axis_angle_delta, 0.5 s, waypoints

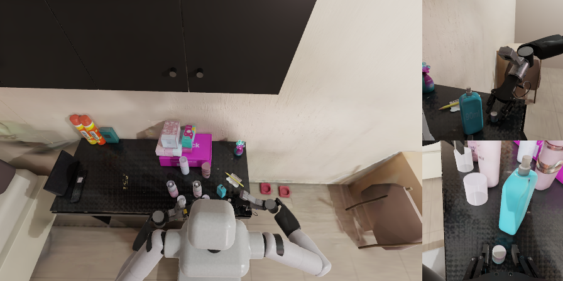R 288 -112 26, 26 83 -49, 96 -30 0, 35. L 229 46 114, 36 -91 -21, -93 -37 0, 70. Camera -100 29 1291, 55 -1 -84, 2 -100 2

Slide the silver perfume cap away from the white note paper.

right position: -2.1 -6.2 3.6; rotation: -0.99 0.04 -0.11 0.6; gripper: 7.0
left position: 0.0 0.0 0.0; gripper: 7.0
